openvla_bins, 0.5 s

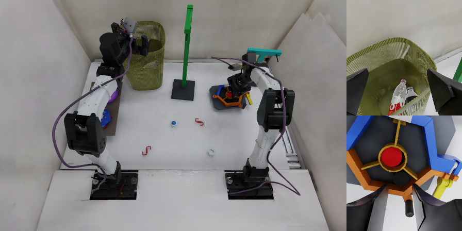R 340 -115 1064, -13 20 97, 93 -33 19, 39. L -147 -338 837, 41 -82 39, 91 41 -9, 90. Camera 943, 0 -50 -87

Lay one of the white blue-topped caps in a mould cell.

83 146 124 125 132 136 124 128 128 128 128 128 128 255
